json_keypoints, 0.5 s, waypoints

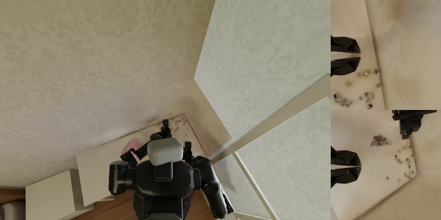R 289 -179 81, 61 4 -79, 6 -100 0, 0. L 500 -10 27, 64 12 -76, 18 -98 0, 8. Camera -84 9 1430, 48 -2 -88, 0 -100 2
{"right": {"points": [215.5, -182.9, 175.7, 288.2, -168.7, 80.7, 289.4, -188.7, 80.7]}, "left": {"points": [422.8, -24.6, 117.9, 502.6, -23.9, 27.2, 497.5, 3.6, 27.2]}}

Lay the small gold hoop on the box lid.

{"right": {"points": [215.5, -182.9, 175.7, 288.2, -168.8, 80.7, 289.4, -188.7, 80.8]}, "left": {"points": [423.3, -18.0, 142.3, 504.6, -14.2, 53.3, 500.6, 7.6, 53.4]}}
